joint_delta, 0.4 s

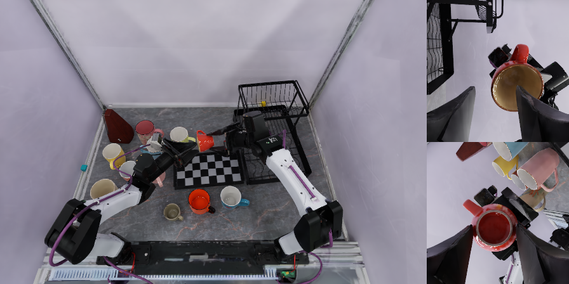R joints 22 89 82 -34 -29 96, 348 -38 282, 43 71 -56, -66 -18 -73, 52. L joints -28 83 36 49 17 -93, 338 34 250, 71 -70 3, 2 6 100, 48. Camera -94 -40 981, 53 0 -85, 0 -100 0

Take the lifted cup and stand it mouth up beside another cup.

R500500500500501500476 L475534517527470506501
